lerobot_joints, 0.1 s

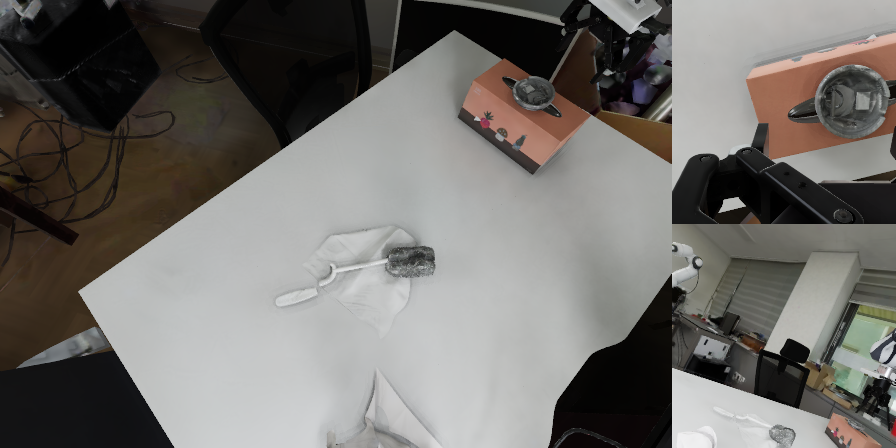R joints -7 44 -24 -80 23 121 65, 671 -298 248, 3 2 -100, 98 -20 2, 88. Camera 497 403 722, 35 -27 -89, -61 -79 0
{"j1.pos": -6.6, "j2.pos": 44.1, "j3.pos": -24.0, "j4.pos": -80.2, "j5.pos": 22.5, "j6.pos": 121.0, "j7.pos": 65.2, "grip.pos": 100}

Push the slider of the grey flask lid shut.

{"j1.pos": -5.4, "j2.pos": 42.4, "j3.pos": -24.9, "j4.pos": -83.4, "j5.pos": 21.1, "j6.pos": 121.6, "j7.pos": 65.6, "grip.pos": 100}
